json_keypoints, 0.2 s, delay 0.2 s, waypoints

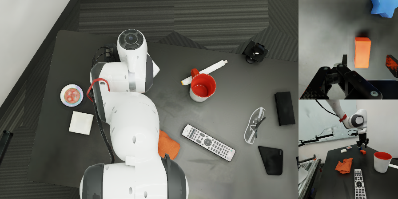R 625 61 61, 0 0 -100, 100 10 0, 72. Camera 257 -17 1308, 22 2 -98, 9 -100 0
{"arm": {"points": [624.9, 61.1, 180.6, 579.6, 56.2, 60.5, 670.7, 65.2, 60.7]}}

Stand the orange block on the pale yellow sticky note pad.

{"arm": {"points": [624.0, 58.6, 160.6, 578.3, 53.0, 40.6, 669.6, 64.1, 40.6]}}
